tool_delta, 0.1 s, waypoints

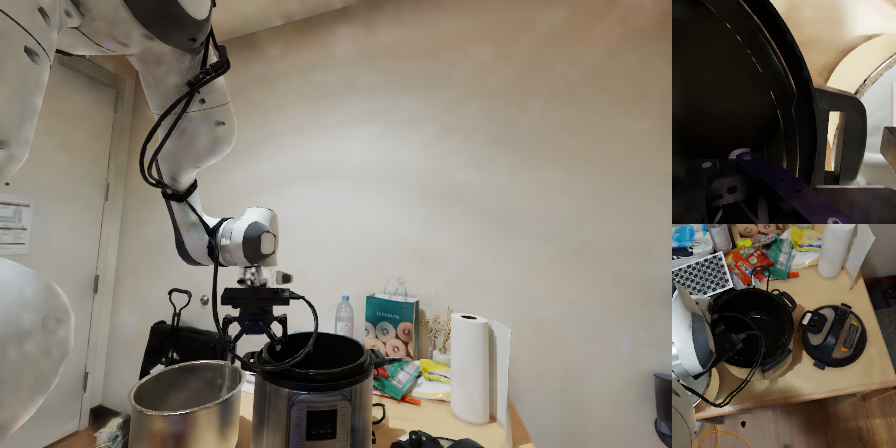R -176 273 638, 1 100 0, -98 1 -18, 83. Camera 487, 0 -8 100, 100 -4 0

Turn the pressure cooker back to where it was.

R501500500500501500447
